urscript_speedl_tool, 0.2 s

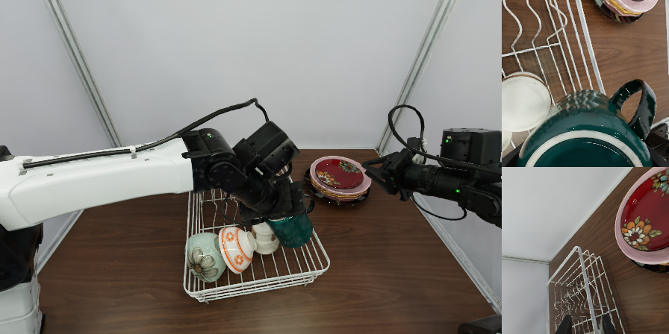R 285 350 421, -48 42 78, 54 83 -12, 22. L 69 388 316, 49 82 28, 87 -47 -14, 84. Camera 582, 0 63 77, 100 0 0

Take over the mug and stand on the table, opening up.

speedl(in_tool([-0.042, -0.057, -0.045, 0.33, -0.10, -0.43]), a=5) # right
rq_move(192) # right
speedl(in_tool([0.022, 0.010, 0.023, -0.32, -0.06, -0.15]), a=5) # left
rq_move(137) # left
